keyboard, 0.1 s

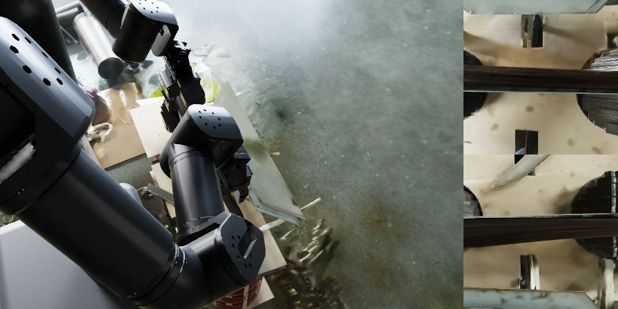R -5 873 440, 1 100 1, 91 -1 41, 35. L -128 869 711, 0 100 1, -91 0 -41, 35. Camera 974, 0 84 55, 100 0 0

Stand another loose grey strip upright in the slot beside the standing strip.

R> d13 r5 w3 i1 l1 z29 L> d12 r5 w7 l1 z30
